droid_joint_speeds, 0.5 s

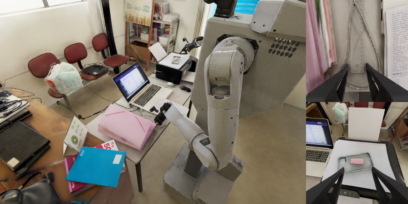R joints 33 -69 -21 93 -60 -26 16, 539 -625 293, 76 13 -64, 18 -98 0, 71. L joints -19 13 -27 -107 49 49 -51, 354 80 14, 37 0 -93, 2 -100 1, 45. Camera -76 785 939, 42 -62 -66, -82 -57 1

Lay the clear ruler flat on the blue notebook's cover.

[0.00, 0.00, 0.00, 0.00, 0.00, 0.00, 0.00, 0.20, -0.02, 0.00, 0.01, -0.03, 0.00, 0.02, -0.03, 1.00]
